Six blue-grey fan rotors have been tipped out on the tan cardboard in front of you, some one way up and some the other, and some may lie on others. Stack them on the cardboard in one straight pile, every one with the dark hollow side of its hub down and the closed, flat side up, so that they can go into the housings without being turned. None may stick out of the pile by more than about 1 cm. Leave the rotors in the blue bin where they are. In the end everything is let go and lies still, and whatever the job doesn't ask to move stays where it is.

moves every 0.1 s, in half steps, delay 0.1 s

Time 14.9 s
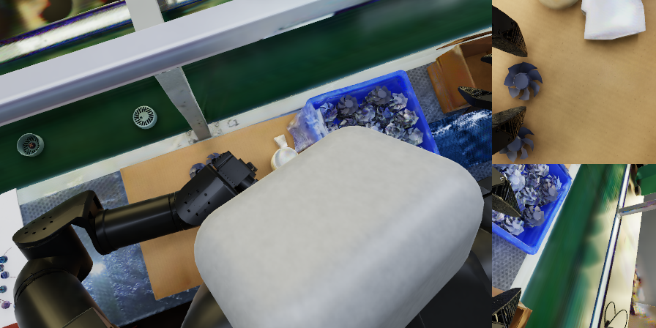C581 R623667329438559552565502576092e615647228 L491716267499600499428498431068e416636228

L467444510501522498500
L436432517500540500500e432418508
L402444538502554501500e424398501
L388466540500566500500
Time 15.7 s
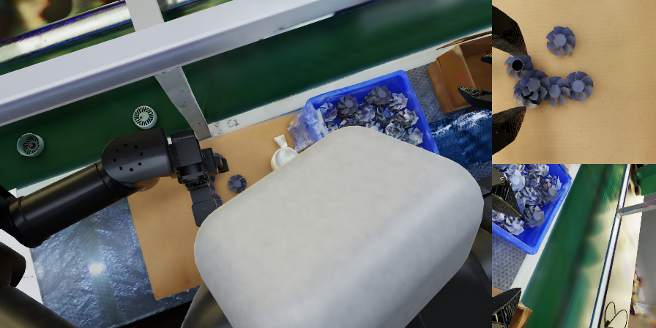C581 R623667329438559552565502576092e615647228 L470703272499600497403498474068e402615228

L496502499
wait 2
L498510499
L496518499
L497534497
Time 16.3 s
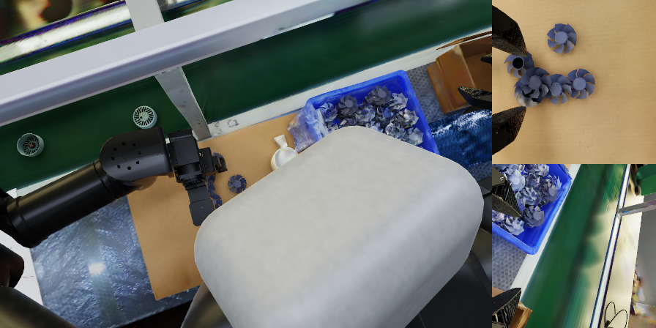C581 R623667329438559552565502576092e615647228 L469704272499600497403498474068e401615228

L500548494
L501546492
L500536494
L501524496
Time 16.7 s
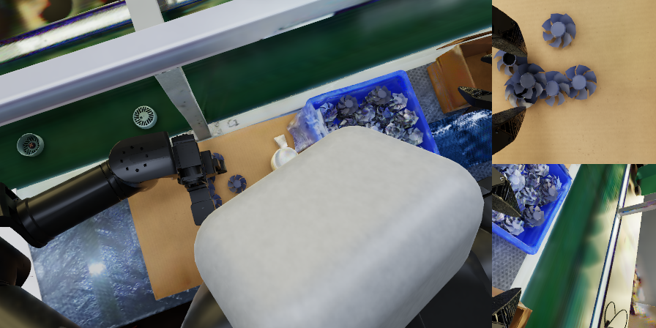C581 R623667329438559552565502576092e615647228 L469711272499600497403498474068e402617228

L501516496
L503508497
L503504497
hold
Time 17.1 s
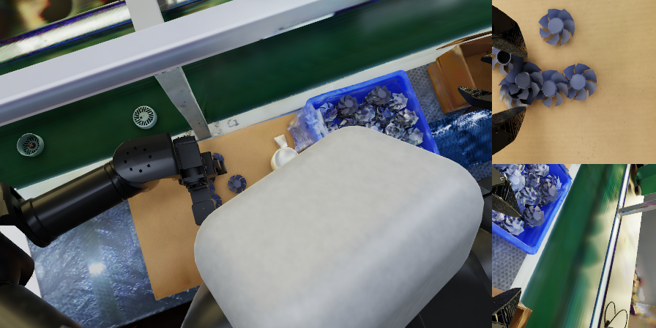C581 R623667329438559552565502576092e615647228 L469714272499600497403498474068e403618228

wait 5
L500500500502500501478
L500500500502500501478
L501498498500500500482
L498498499500500500492
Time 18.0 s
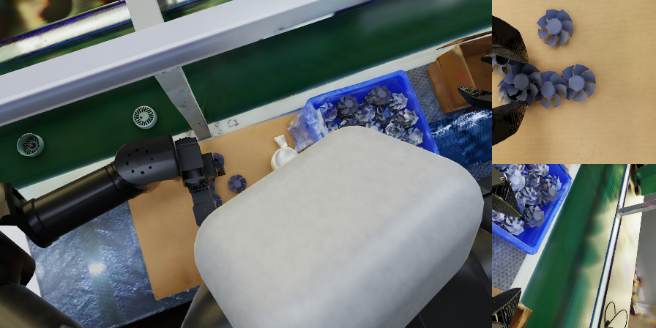C581 R623667329438559552565502576092e615647228 L469714272499600498403498475052e403618228

L497496501
L497494501
L509474499
L520456498502500501507
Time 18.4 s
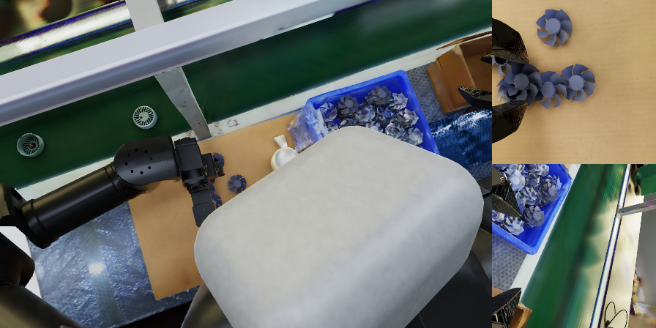C581 R623667329438559552565502576092e615647228 L469713271499600497403498475050e403618228

L547458496505502497500
L571468489503504497500
L563482487501504496500
L543494491
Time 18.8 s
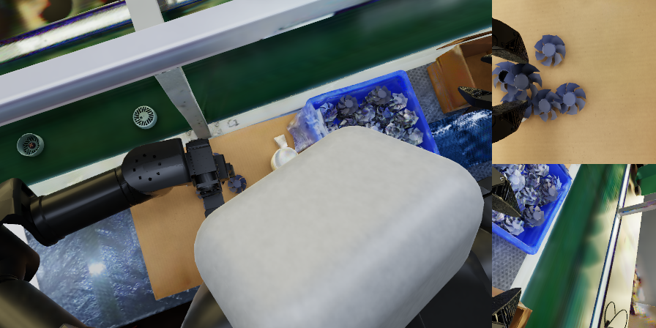C581 R623667329438559552565502576092e615647228 L478706269500600498403499475050e405619230

L516500497
L509498499
hold
hold
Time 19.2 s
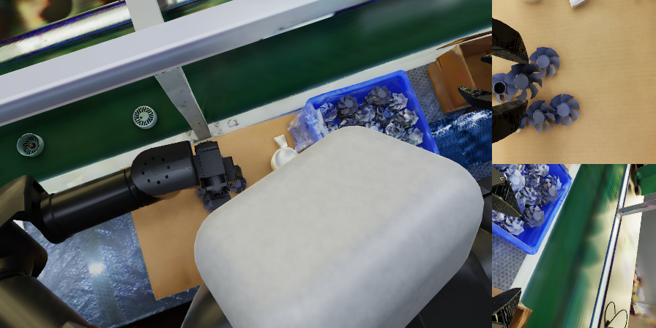C581 R623667329438559552565502576092e615647228 L482706268501600499403500476050e406621231

L508504501
L515506499
L534516492
L548526488502502501500
L542526486
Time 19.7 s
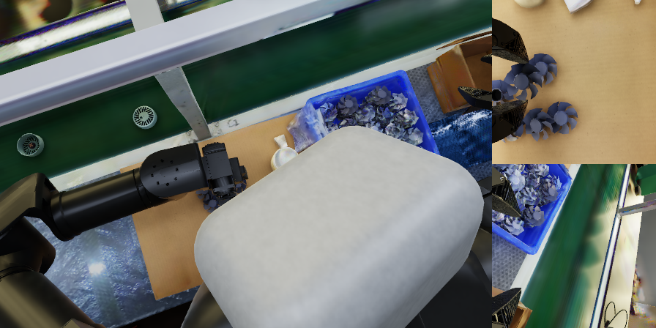C581 R623667329438559552565502576092e615647228 L486708268500600500403500476050e409623233

L526520490
L511518499
L504520499
L500518500
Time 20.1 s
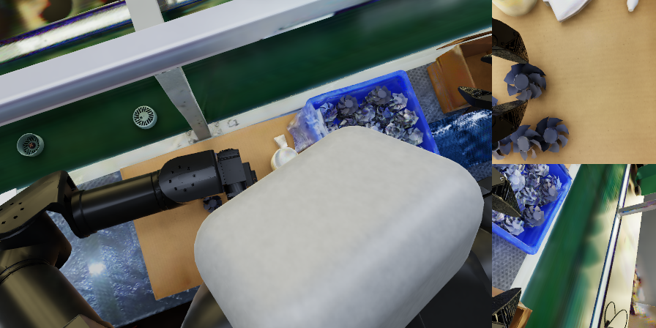C581 R623667329438559552565502576092e615647228 L491712267500600500403500477050e413627235

L500512500
L500506500
hold
hold
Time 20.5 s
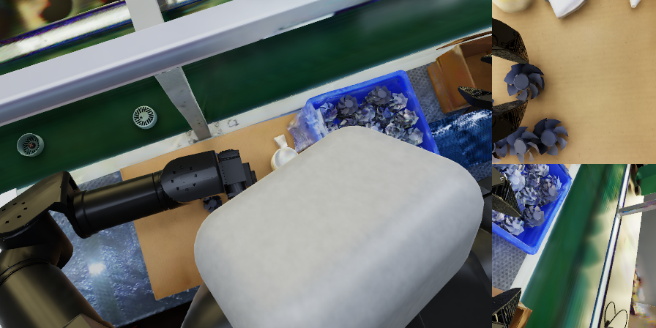C581 R623667329438559552565502576092e615647228 L491714267500600500403500476050e413628235

hold
L501500498501500498519
L501500498501500498519
L498500499500500500515
L500498500500500500506
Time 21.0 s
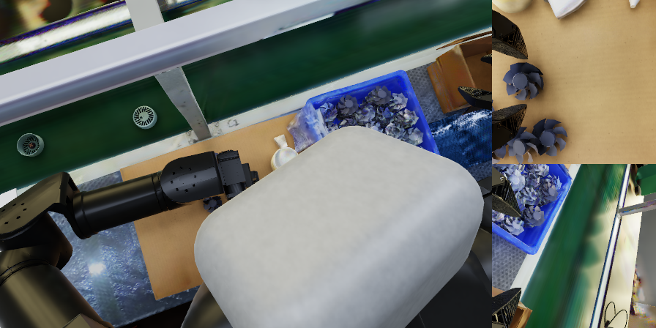C581 R623667329438559552565502576092e615647228 L491714267501600500403501476064e413627234

L497486501
L496474501
L462458500492502493500
L430450496485504489500
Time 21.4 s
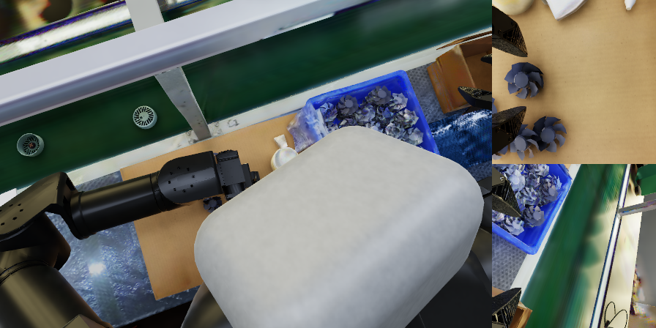C581 R623667329438559552565502576092e615647228 L490711265502600497403502478067e411625233

L393462507483504486500
L381480504480506483500
L403494509486502491500
L442496511493498496500e487492481
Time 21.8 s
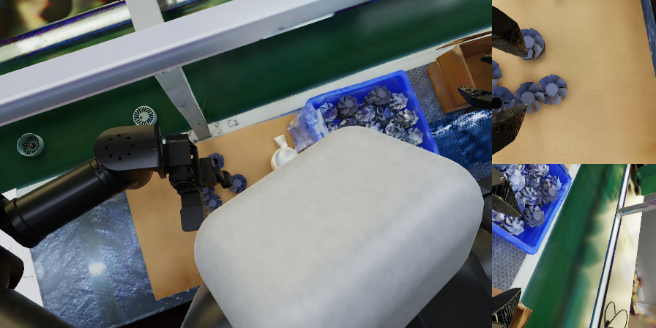C581 R623667329438559552565502576092e615647228 L472705263512598483402509483067e401615227

L482496505e497504489
L492500504
hold
hold
